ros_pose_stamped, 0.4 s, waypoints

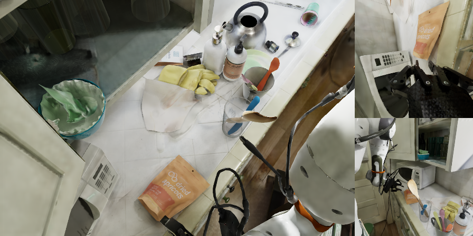R 487 280 84, 76 -30 -58, -53 24 -82, 40. Camera 432 353 870, 17 -42 -89, -93 -36 0
pose: {position: {x: 0.4872, y: 0.2803, z: 0.0841}, orientation: {x: -0.490, y: 0.740, z: -0.377, w: 0.265}}
gripper: {position: 0.0395}

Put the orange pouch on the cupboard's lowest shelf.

pose: {position: {x: 0.4883, y: 0.2791, z: 0.0749}, orientation: {x: -0.492, y: 0.738, z: -0.384, w: 0.255}}
